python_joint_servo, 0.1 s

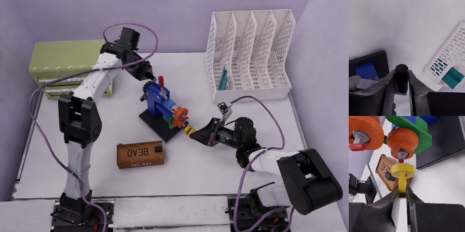R joints 18 77 14 47 -38 42, 249 -90 109, 52 83 -22, 43 -47 -77, 9. L joints -20 128 123 -53 3 -66, 502 79 154, 47 -24 -85, 58 -64 50, 19. Camera -165 16 952, 51 -4 -86, -4 -100 2
right.servo_j([0.318, 1.341, 0.248, 0.813, -0.668, 0.735])
right.gripper.move(0.009)
left.servo_j([-0.345, 2.229, 2.146, -0.929, 0.060, -1.157])
left.gripper.move(0.019)

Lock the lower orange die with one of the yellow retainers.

right.servo_j([0.319, 1.341, 0.249, 0.813, -0.668, 0.737])
right.gripper.move(0.000)
left.gripper.move(0.000)
